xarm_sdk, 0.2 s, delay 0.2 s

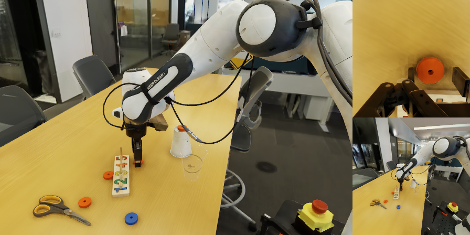R 686 1 16, 0 2 -100, -81 58 1, 55. Camera 90 485 555, 58 -69 -43, -75 -66 3
arm.set_servo_cartesian([686.3, 1.3, 16.0, 179.2, 0.9, -125.5])
arm.set_gripper_position(535)

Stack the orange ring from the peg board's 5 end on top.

arm.set_servo_cartesian([686.7, -4.0, 16.0, 180.0, 0.0, -125.2])
arm.set_gripper_position(503)
